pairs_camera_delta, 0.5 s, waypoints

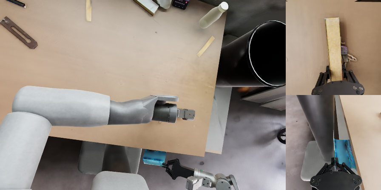R 100 337 720, -93 -17 33, 21 -98 7, 2. L 73 68 703, 6 7 100, -12 99 -7, 34. Camera 699, 20 -3 -98

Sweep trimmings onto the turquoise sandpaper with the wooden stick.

R: rotation rx=+0.0 ry=+0.0 rz=-0.1 grip=-2 | L: position x=-19 y=+105 z=-7 rotation rx=+0.1 ry=+0.1 rz=+3.7 grip=-1
